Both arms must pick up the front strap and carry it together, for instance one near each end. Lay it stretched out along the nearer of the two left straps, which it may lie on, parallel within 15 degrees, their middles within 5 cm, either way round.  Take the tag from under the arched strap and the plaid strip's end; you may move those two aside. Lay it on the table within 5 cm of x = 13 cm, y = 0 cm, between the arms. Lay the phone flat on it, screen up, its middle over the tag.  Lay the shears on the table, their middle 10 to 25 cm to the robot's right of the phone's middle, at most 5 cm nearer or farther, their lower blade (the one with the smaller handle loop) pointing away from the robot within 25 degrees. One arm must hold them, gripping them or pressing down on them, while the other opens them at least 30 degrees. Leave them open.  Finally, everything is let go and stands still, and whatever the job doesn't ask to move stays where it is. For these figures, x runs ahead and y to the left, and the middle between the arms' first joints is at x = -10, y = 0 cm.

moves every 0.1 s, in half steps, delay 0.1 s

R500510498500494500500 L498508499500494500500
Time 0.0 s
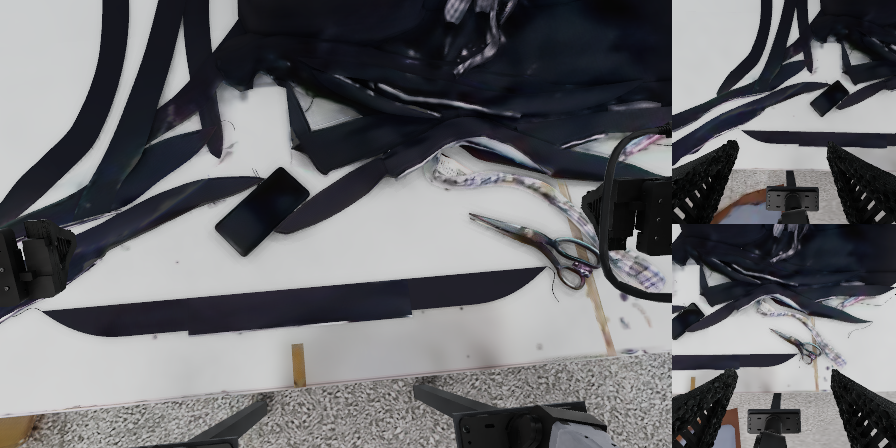C573 R581608288496588548600501507094 L422607275495587549600500510094

R497520497500486498500 L495516497500490500500
R495536495497474497500 L490528494500480500500
R492538494501466498500 L484528494504472501500
R488538493506458499500 L481528490509464502500
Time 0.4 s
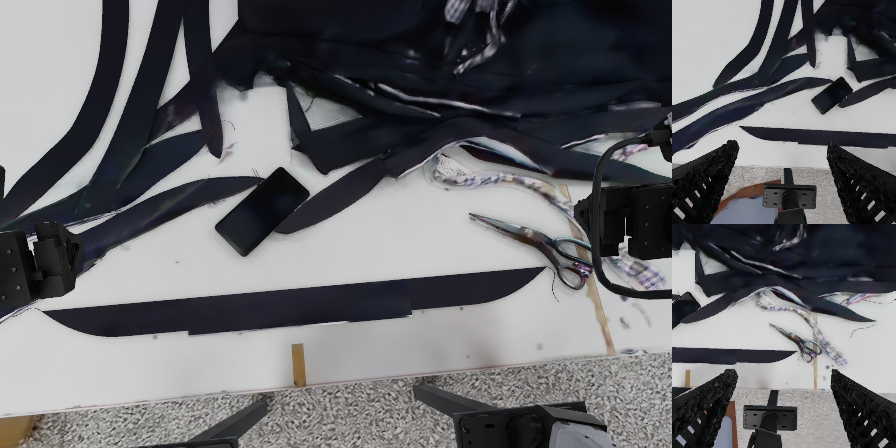C573 R581614288494590543599500514094 L421613274494589545599499514094

R486536493508454498500 L479528491511460503500
R482534494510450498500 L476532494511456503500
R483536496510450498500 L472536497510454506500
R482538494508448498500 L470540497510450506500
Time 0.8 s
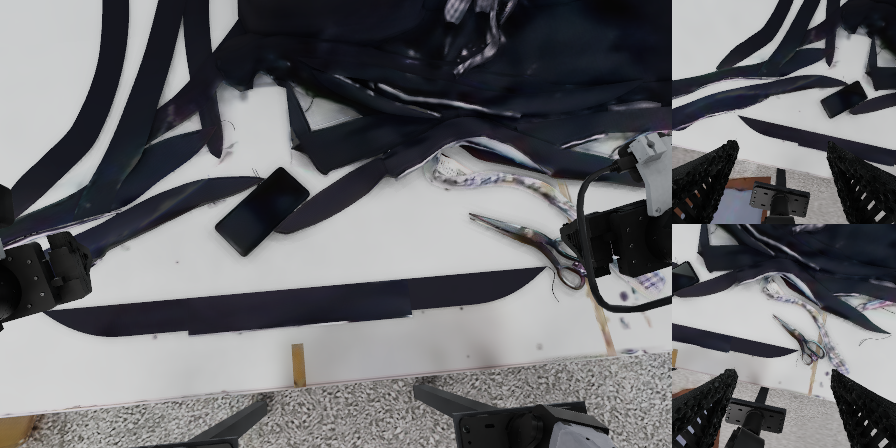C573 R581623286487592538595500533094 L419621271487590542595499532094

R482538494508448500500 L468542496512448505500
R482538494508448500500 L467542494512446505500
R482542494508448500500 L466540494512444507500
R482544492506448500500 L466540494512444507500
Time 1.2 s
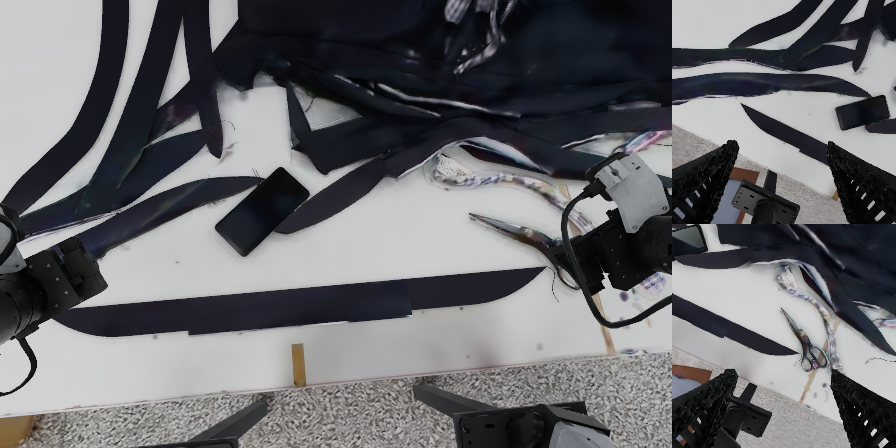C573 R580631285480592533585499553094 L416632269477591536585500553094

R482546492506448500500 L466544494512444507500
R482550494504448501500 L465544492512444507500
R482554494502446500500 L465544492512444507500
R484560494500446500500 L465544492512444507500
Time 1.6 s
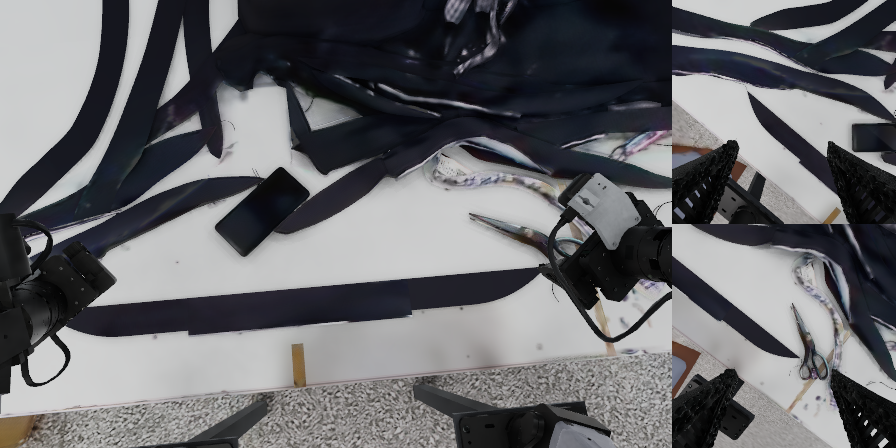C573 R579640283475593528570497572094 L412642267469591529569501572094

R483562492500446502500 L465548492510444508500
R483564490499446502500 L465552490508444506500
R483562490499444502500 L465558490506444507500
R483564490499444502500 L464558489504442507500
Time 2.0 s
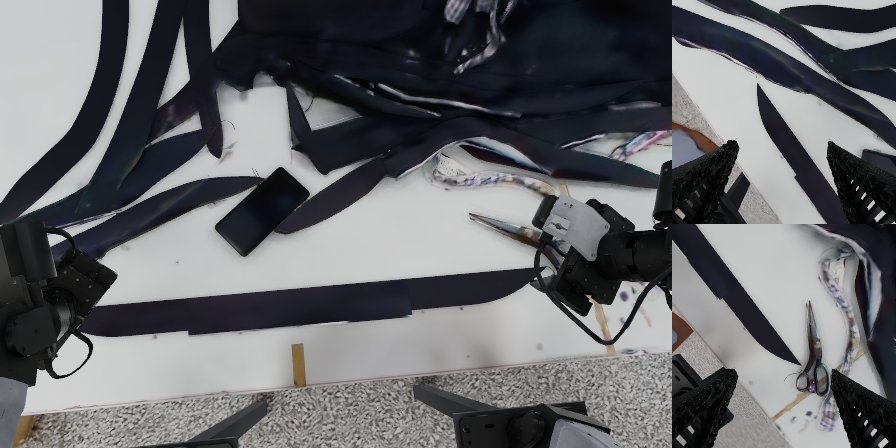C573 R578650282472594519549498587094 L409651265462590521549500587094

R482566486499444502500 L464560489504442507500
R481566484499444502500 L464560487504442507500
R481562484496446501500 L465556484504444507500
R482544488499458502500 L469538485502456508500
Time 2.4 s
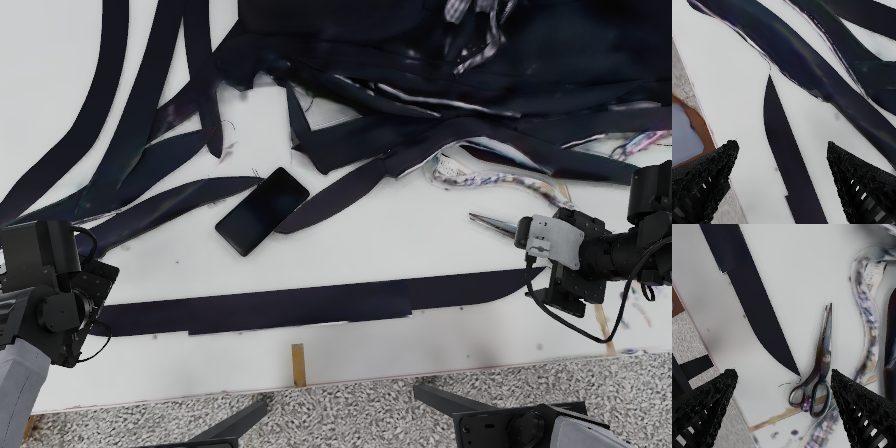C573 R578661281470595510526498596094 L406662263458590511526501597094

R484538487496462501500 L472532487502462508500
R488536485496466501500 L474528486502466508500
R487538481494468500500 L475532482498468509500
R488536478492472500500 L477528481498472507500
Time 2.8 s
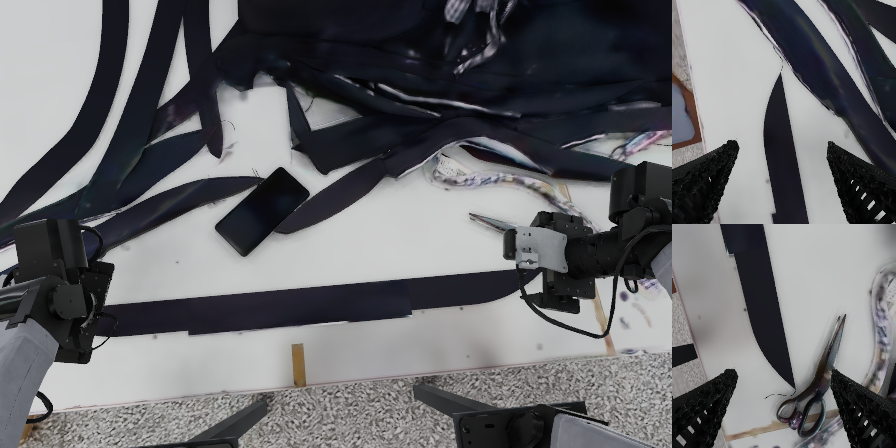C573 R576667281469595505507497600094 L403668262457590504507499600094

R491524480492480500500 L481518482498478507500
R493520481492484500500 L481514482498482507500
R492522477492484500500 L483516482496482507500
R490526476490484501500 L482520480493482506500
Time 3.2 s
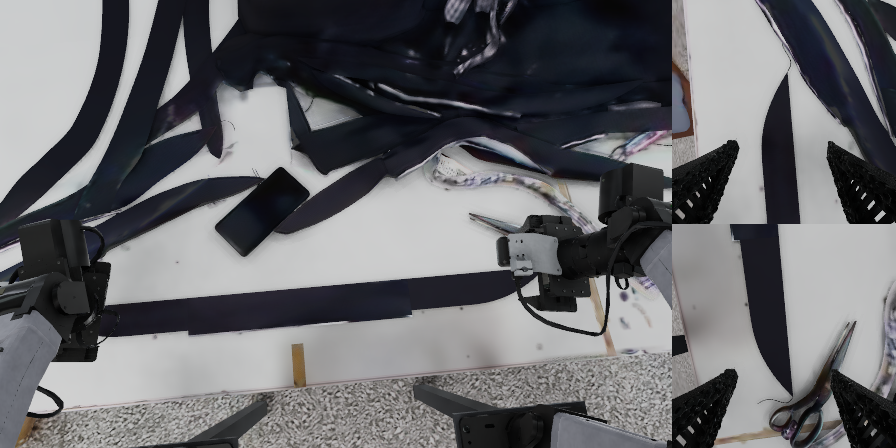C573 R576670281470595503500496600094 L402670262456590503500497600094

R489526474490482501500 L484522477491482506500
R492524475490484501500 L484520477493482506500
R492518477490488501500 L486514479493486506500
R492512477490492501500 L487508481493490506500
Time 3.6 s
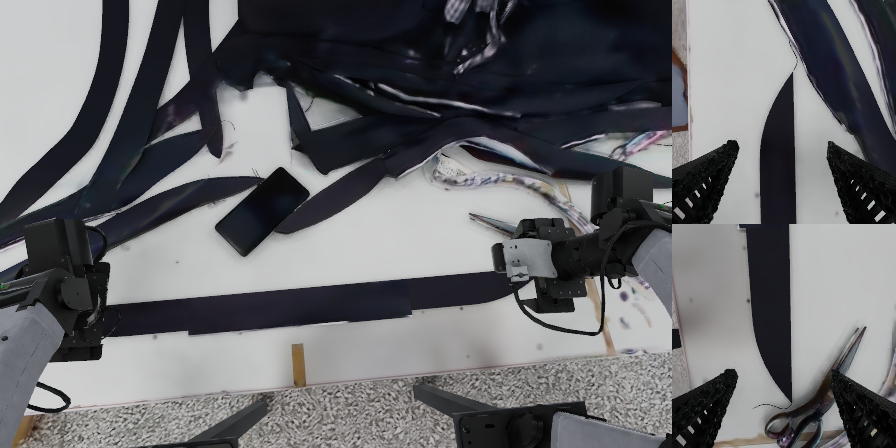C573 R576673281470595501493496600094 L401673262457590499494498600094

R492508477488494503500 L487504481493492506500
R492508477488494503500 L489502480491494506500
R492508475488496503500 L489502480491494506500
R492506477488496503500 L489502480491496506500
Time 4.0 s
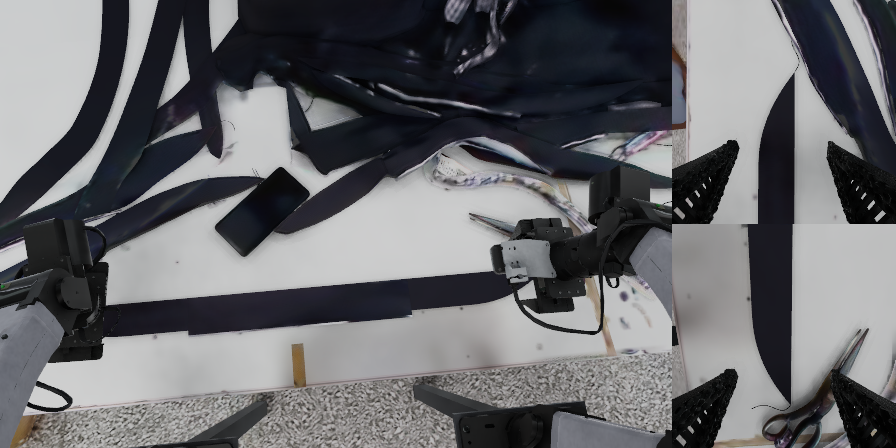C573 R576673281471596501491497600094 L401674262456590499492497600094

R492504477490498502500 L492502484493496506500
R493502479490498502500 L495502487495498503500
R493502481490500502500 L498502490
R494500485494500501500 L500502492
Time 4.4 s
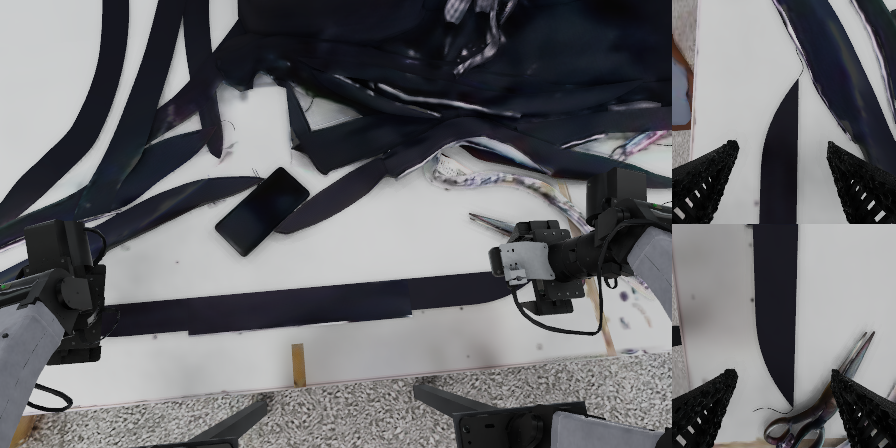C573 R575674280470595498490499599094 L400674261454589497490499600094

R498500490 L500502494
R499498494 L503502495
hold
hold
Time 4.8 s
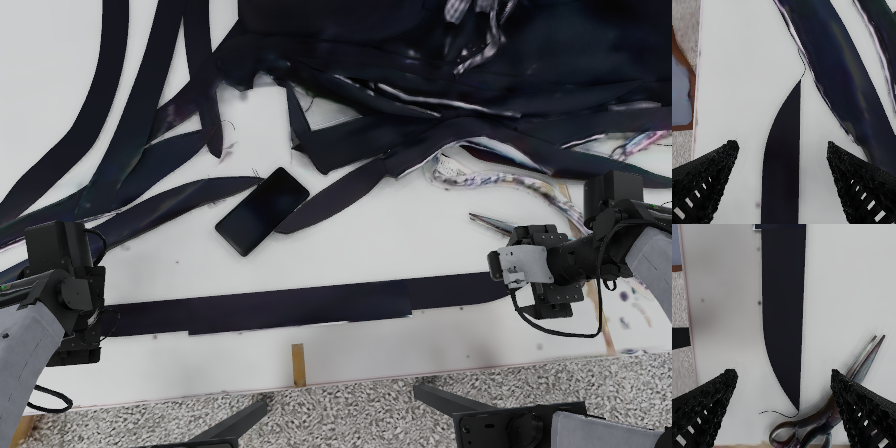C573 R575674278469595496490501599094 L400674260454588496490499600094

hold
hold
hold
R501498504
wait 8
R499514504502500500478 L499512504500500500478
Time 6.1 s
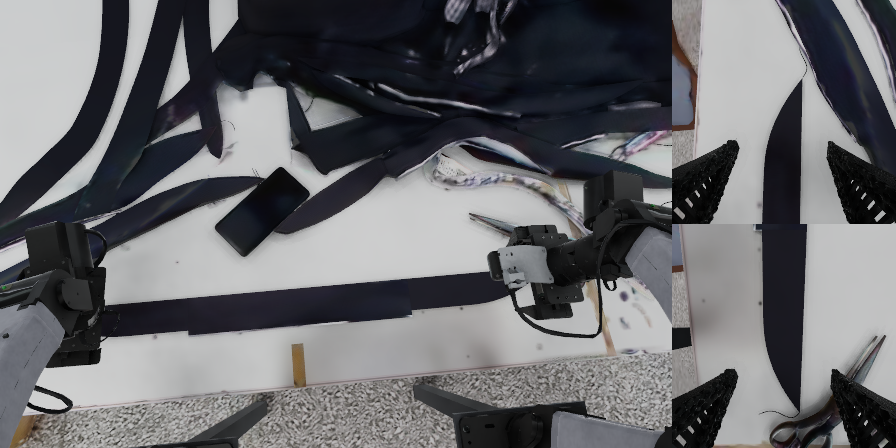C573 R575674278469595495490501599094 L400674260454589495490500600094

R497528505502500500478 L497526505500500500478
R498540507502500500488 L496536509500500500488
R497544511 L494540516
R498542515 L491532523507500502500
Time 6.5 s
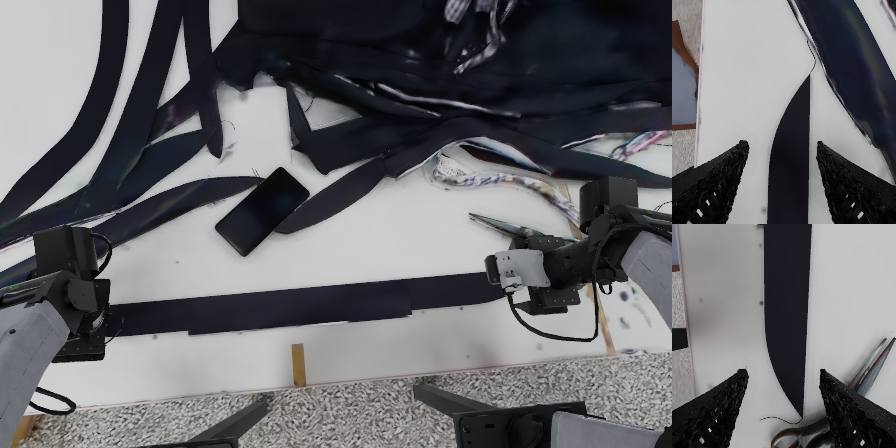C573 R574677277470595496489501599072 L400679258455589492490505599073

R499540513 L490524525509500504500
R499536511 L489520523511500503500
R498534509 L491520523509500504500
R498534507 L491520521509500502500
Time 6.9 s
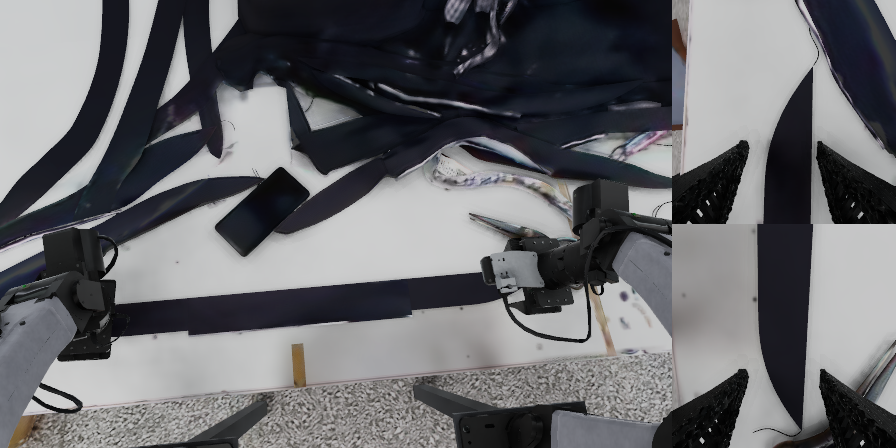C573 R574681278470595497489500599072 L400682258455589492490504599073

R500534506 L491520521507500502500
R500532506 L490518519509500502500
R500526506 L492514518507500502500
R500520506 L492510517507500502500
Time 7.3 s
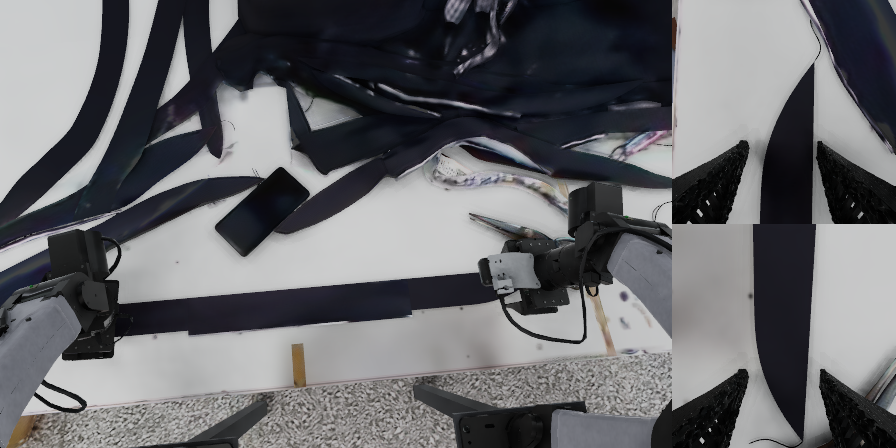C573 R574684278470595497489500599072 L400684258455589492490503599073

R499516504 L492506518507500502500
R499516502 L492504517507500502500
R499516502 L494504516507500502500
R499516502 L494504516507500502500
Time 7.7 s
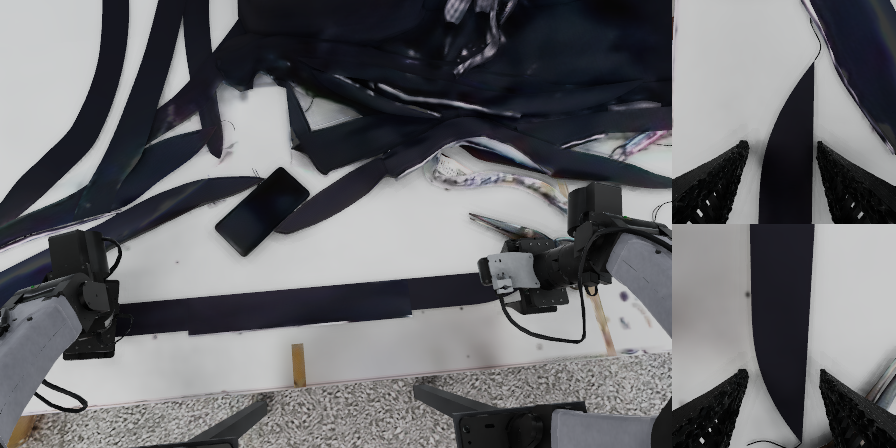C573 R574684278470595497489499599072 L400685259455589493490503599073

R498514500 L493504512
R498508500 L496502507
R498506500 L497502503
R498506500
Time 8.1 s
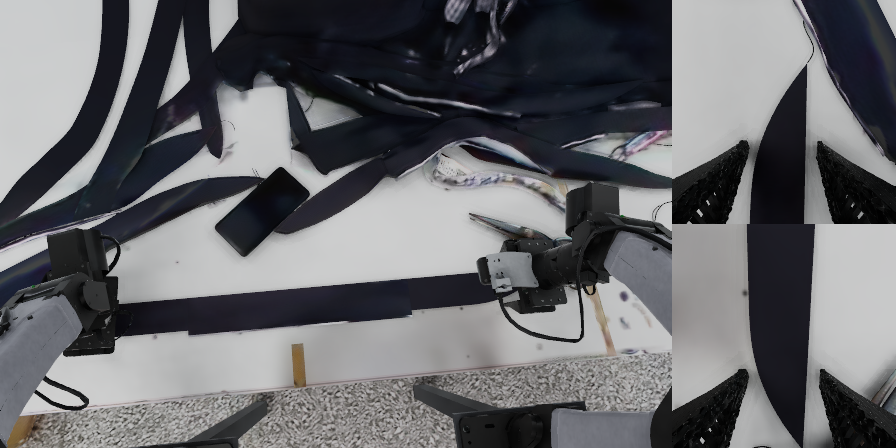C573 R574685278470595496489500599072 L399685261454589495490500599073

R498506500
R498506500 L501504498
R498506500 L501508498
R498506500 L501508498
R498506500 L501508498
R498506500 L501508498
R498506500 L503508497
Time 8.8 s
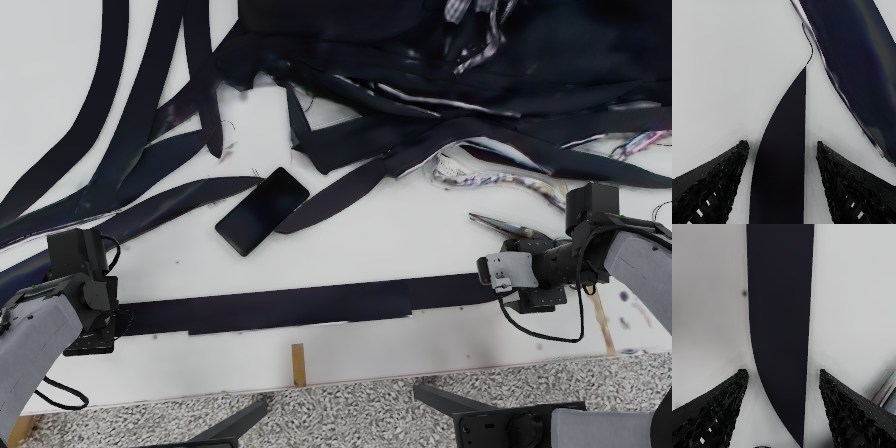C573 R574685278470595496489500599072 L399685261453588495490500599073

R498506500 L503508497
R498506500 L505508497
R498506500 L505508497
R498506500 L505508497
R498506500500500500460 L505508497499500496460
R498506500500500500460 L505508497499500496460
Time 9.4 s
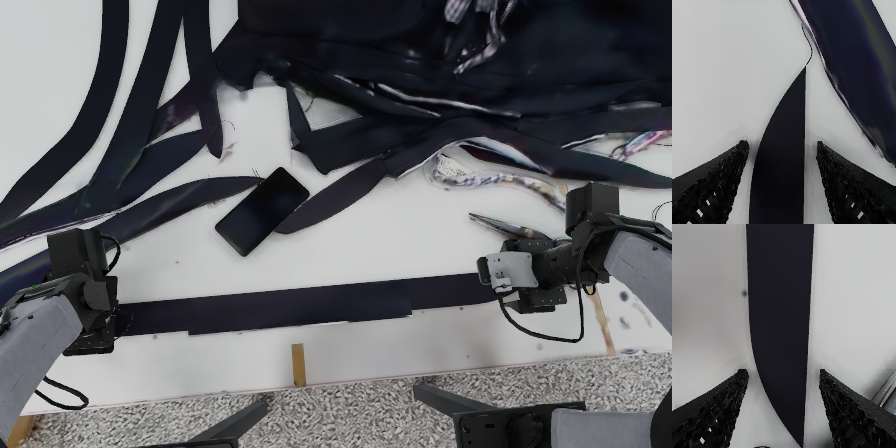C573 R574685278470595497490500599063 L398685261453588495490500599063

R498506500500500500460 L506508499499500496460
R500506500500500500460 L508508498499500496460
R500506500500500500460 L508508498499500496460
R500506500500500500460 L508508498499500496460
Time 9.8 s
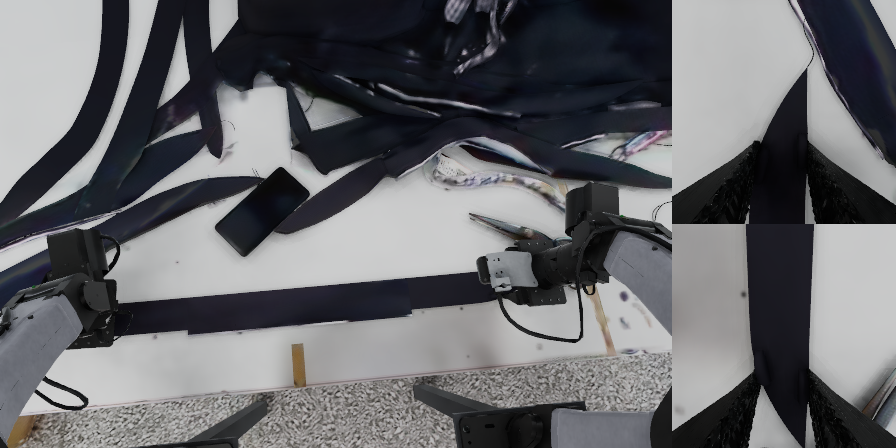C573 R574685278470595497490500599046 L398685261452588495490500599048

R500506500 L508508498
R500506500 L508508498
R500506500 L508508498
R500506500 L508508498
R500506500 L508508498
R500506500 L508508498
R500506500 L508508498
R500506500 L508508498
R494490501 L503492497
R490476502 L499478496
R483450504502498500490 L493452496
R478426504 L487426497
R467396508504498501490 L477396500501500498490
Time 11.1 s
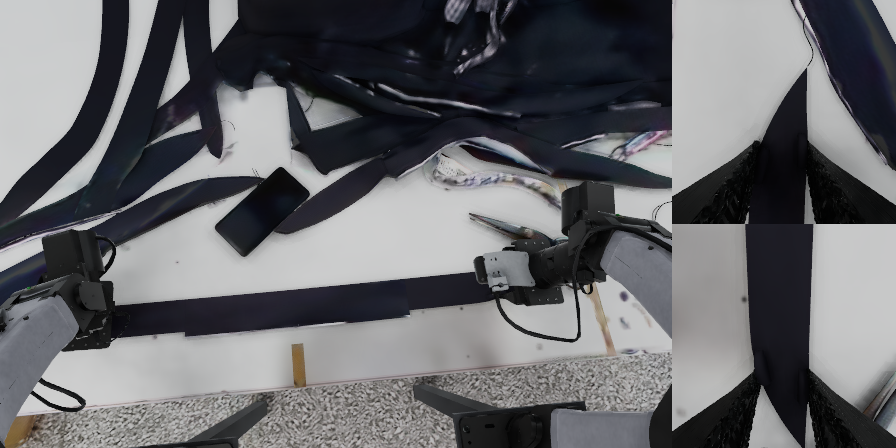C573 R573684278470595496489501599046 L397684259453588493488501599048

R459378510505498503490 L469378500
R444390508505498505490 L454390491502500501490
R433408505504500507490 L445410479500500502490
R442432498501500506490 L455436478
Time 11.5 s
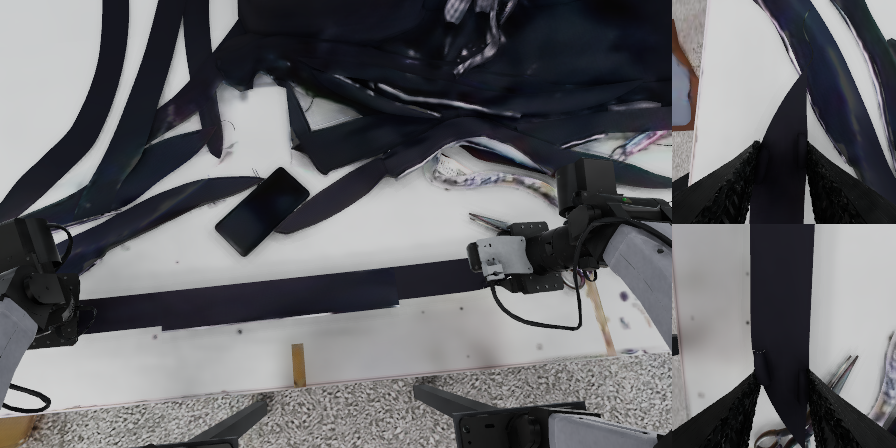C573 R565671282470595498485497599046 L390671260453588495486499599048

R436448506506500507490 L448448484499500504490
R427456514510500508490 L440452493504500509490
R438460516513500509490 L448456499506500509490
R433460528519500510490 L439460503507500511490
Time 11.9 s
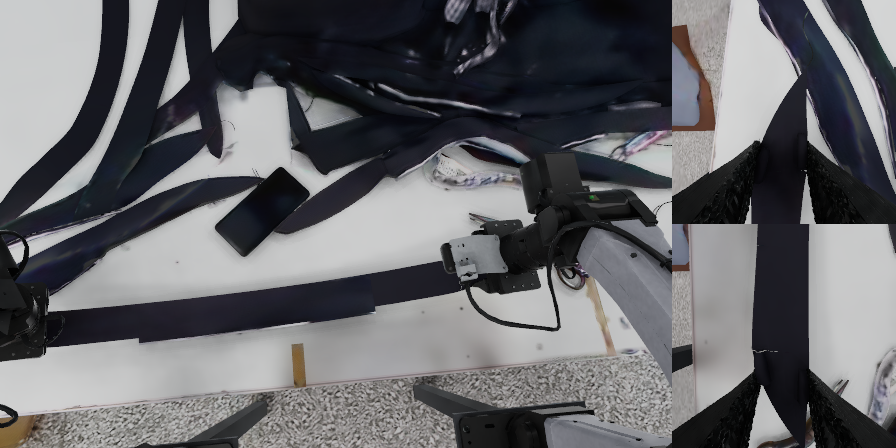C573 R555668280469595495482499598046 L382668254453588490483502599048

R426460540521502511490 L428462510509500512490
R434460540521500511490 L432464515512500514490
R425462544524500512490 L425468513512500514490
R419464547522500513490 L419470514512502514490
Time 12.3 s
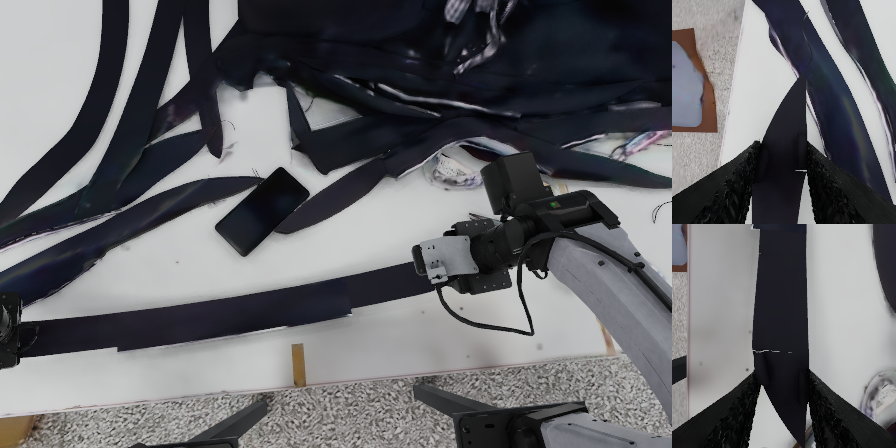C573 R545668281468595497479496598046 L374667251452587488480502598048

R423466545522500513490 L422468516512500514490
R415468547520498513490 L416466517512500514474
R415472548520500513490 L414466520512502514495
R500500500500500500490 L500500500500500500500
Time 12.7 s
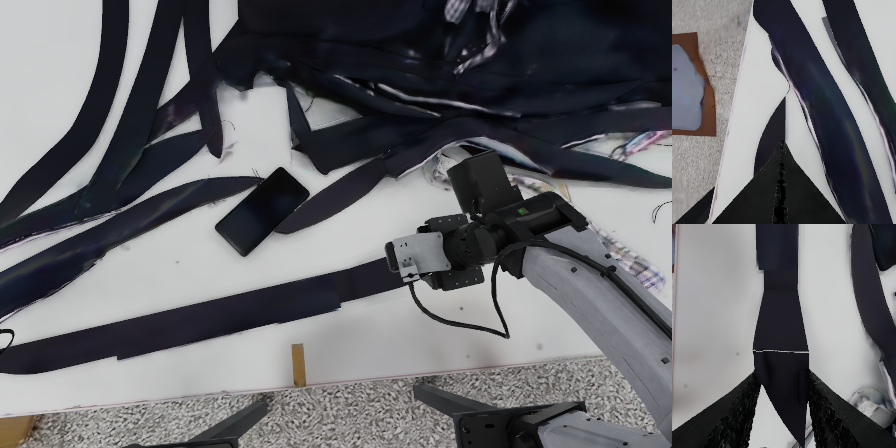C573 R534667283465594501477490597046 L364667248450586487477502597000

R500500500500500500490 L500500500500500500500
R512498497 L511498503
R498490500 L496482507
R498490500 L496482509
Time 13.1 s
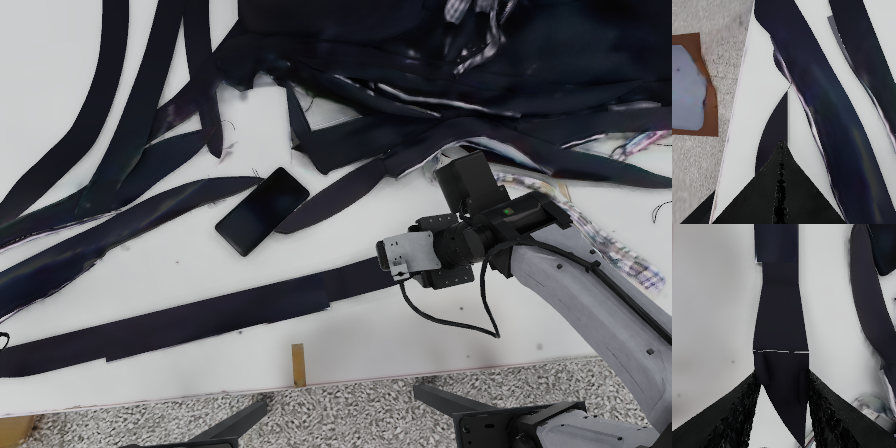C573 R532668284465594501478490597046 L363669247451586485477504597000

R498490500 L496482509
R498490500 L496482509
R500490500 L496482509
R500490502 L496482509
R500490502 L496482509
R500490502 L497498503507500502540
R499490502 L499516494506498500540
R499490504 L501534489508500498540
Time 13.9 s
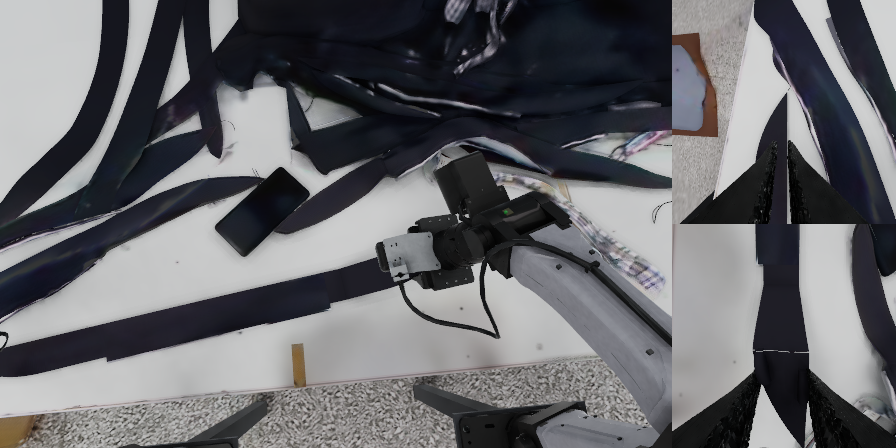C573 R532668283465594500477491597046 L363669247451586486477503597026

R499490504 L505548486509500496532
R498490507 L505552486511500495524
R498490507 L502546493512502497509
R498492507 L500540500510504498500
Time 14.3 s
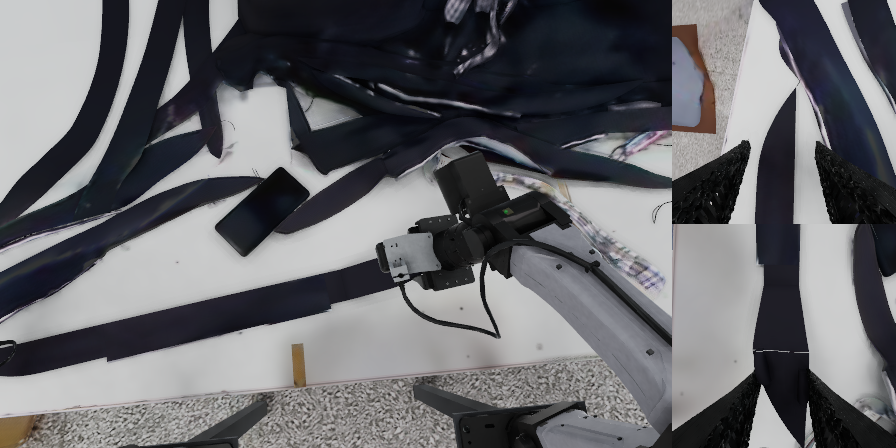C573 R532668283465594500477491597046 L364675244453587486475502597070

R499494502 L499530502508506498500
R500496502 L499524504506506499500
L501526504
L504526501
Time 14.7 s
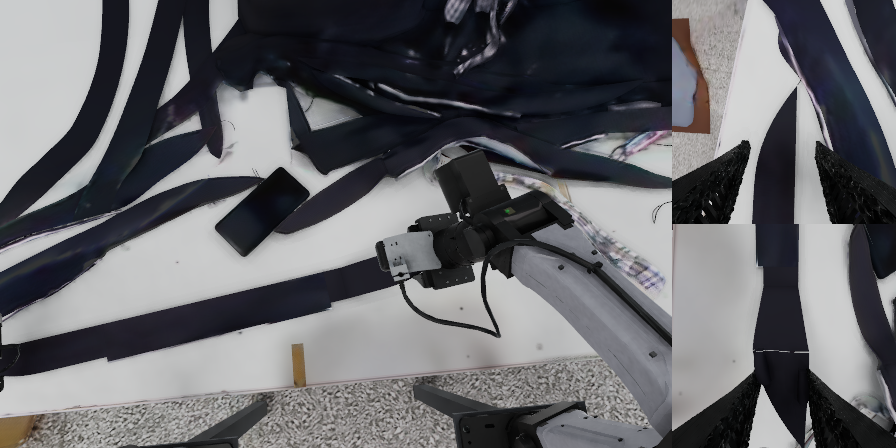C573 R532667284465594501477490597046 L363677244453588490475498597070

L504528501
L506530499
L506530499
L506530499
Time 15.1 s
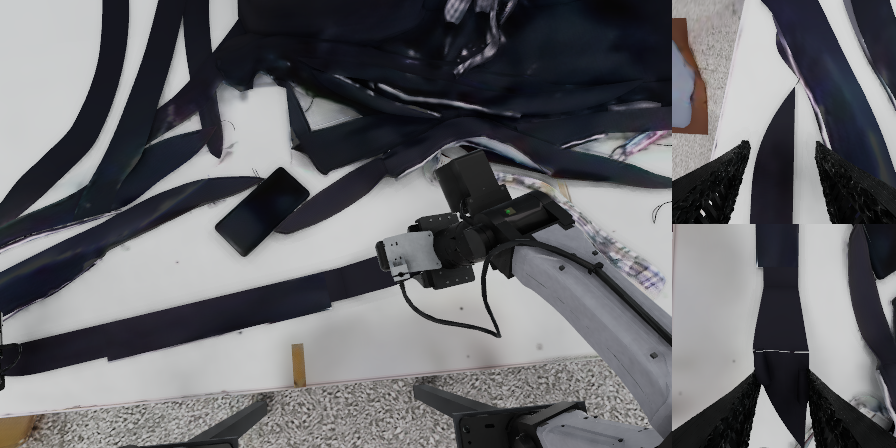C573 R532667284465594501477490597046 L363677245452587490475497597070

L506530499
L508534498
L507540496
L507540496
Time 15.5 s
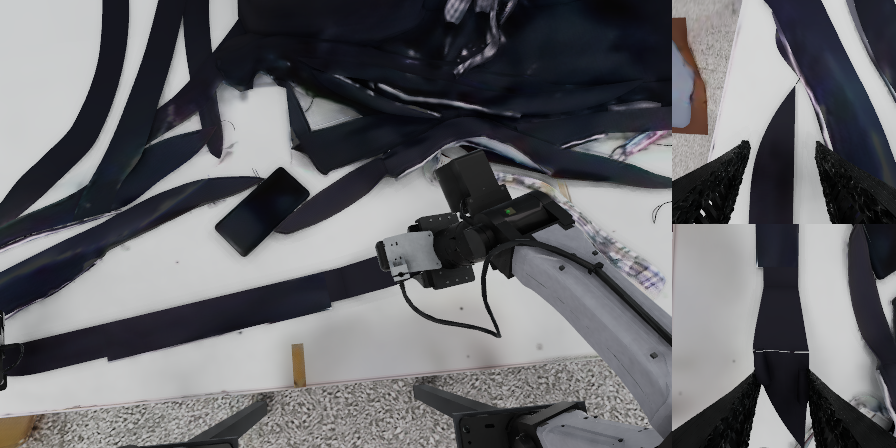C573 R532667284465594501477490597046 L363679245452587490475497597070

L506534499
L504526499
L504522499
L506522499
